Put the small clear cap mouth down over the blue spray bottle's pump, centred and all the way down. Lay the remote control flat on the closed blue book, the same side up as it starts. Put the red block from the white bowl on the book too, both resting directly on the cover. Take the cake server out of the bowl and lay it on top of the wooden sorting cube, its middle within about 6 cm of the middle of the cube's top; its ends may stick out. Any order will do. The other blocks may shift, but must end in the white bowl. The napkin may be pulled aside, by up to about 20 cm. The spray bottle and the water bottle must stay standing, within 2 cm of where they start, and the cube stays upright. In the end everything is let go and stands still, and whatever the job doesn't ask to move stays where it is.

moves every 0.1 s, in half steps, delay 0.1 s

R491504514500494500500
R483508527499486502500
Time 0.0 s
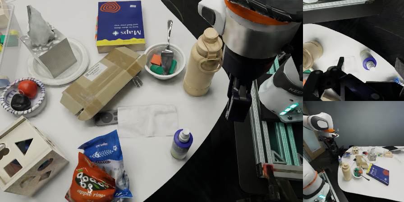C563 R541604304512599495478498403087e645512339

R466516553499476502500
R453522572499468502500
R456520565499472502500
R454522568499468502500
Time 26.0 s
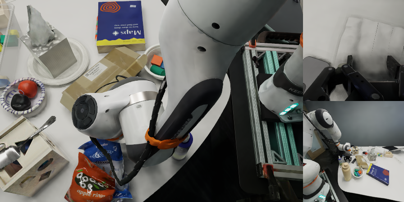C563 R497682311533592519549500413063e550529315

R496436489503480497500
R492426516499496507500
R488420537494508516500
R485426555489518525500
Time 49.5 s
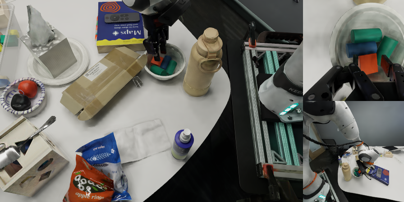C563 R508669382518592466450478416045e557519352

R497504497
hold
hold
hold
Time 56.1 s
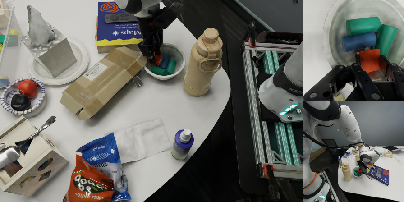C563 R504672382516592464451476416038e554522353

R500374516503504500490
R483380536504506501490
R471414551506508502490
R462446562504506501490
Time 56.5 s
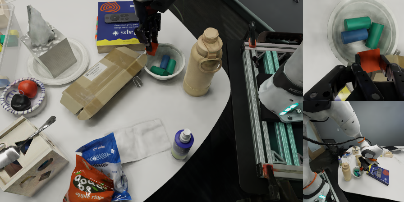C563 R500658386513593466451476416038e560517353

R456472568504506498490
R469484555504504495490
R464492559502504494490
R456494562503504497490
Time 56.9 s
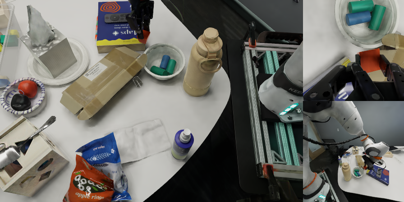C563 R493654395509594468450477416038e559518355

R445494569501506498490
R457492555
R454492555500504497490
R451490556500504500490
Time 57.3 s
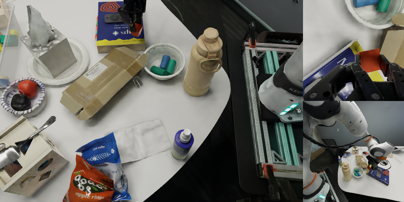C563 R486655404507595471449478417038e554523358

R447488557
R463486542
R473500529
R482512519498500499490
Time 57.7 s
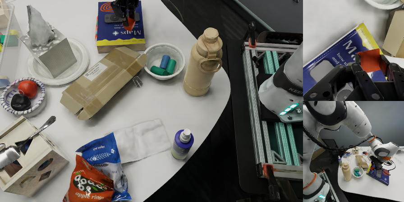C563 R479657412506596472448479418038e549528361

R486516514
R491508511
R492506509
R494502508
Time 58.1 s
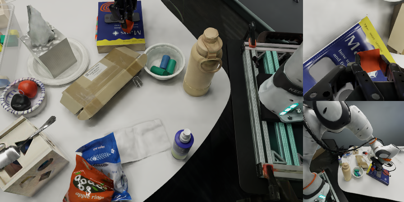C563 R478661413506596471448479418038e546532363

R495500506
R496496507
R496496507
R495498509
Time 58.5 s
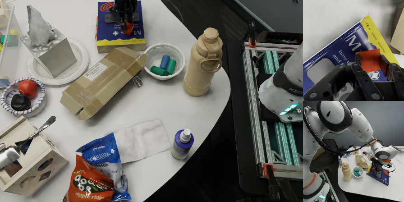C563 R478664413507595470448478418038e545534364

R496504507
R496504507
R496504507
R496504507
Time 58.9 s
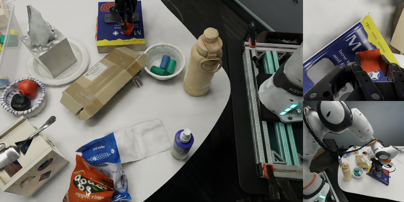C563 R477664413506595470448478418038e545534364

R496504507503502500521
R496504507503502500521
R496504507503502500521
R496498505503502500512
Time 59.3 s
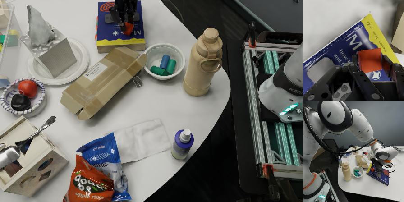C563 R477665413506595471448478418051e545534364

R497488503
R497482500
R500482500
R503486497
